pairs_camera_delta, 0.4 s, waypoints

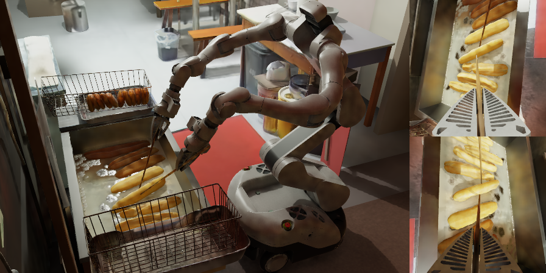R -236 5 1997, -39 91 15, -83 -28 -49, 12. L -99 124 1709, -50 72 48, 78 13 62, 12. Base. Camera 1173, 0 -83 -56

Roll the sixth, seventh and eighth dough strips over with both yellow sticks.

R: position x=-1 y=-5 z=-4 rotation rx=+0.2 ry=+0.9 rz=-0.3 grip=-12 | L: position x=-7 y=-10 z=+8 rotation rx=-0.1 ry=+0.0 rz=+0.0 grip=-12 | base forward=+0 left=+0 turn_left=+0.0
